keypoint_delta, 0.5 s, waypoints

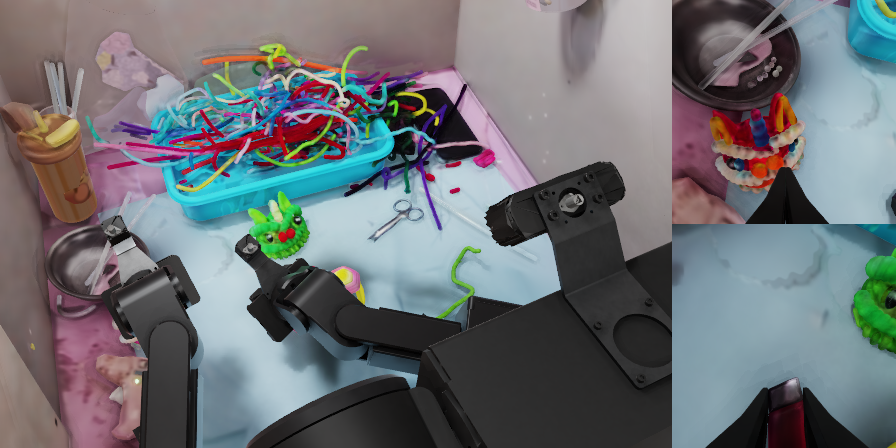R -99 906 603, -44 74 52, 67 -12 73, 22. L -243 825 560, -24 76 60, 86 -12 49, 0. Camera 929, 0 77 63, 100 0 0

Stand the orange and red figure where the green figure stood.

R493506498503501503497502496 L500498501504498504496499499
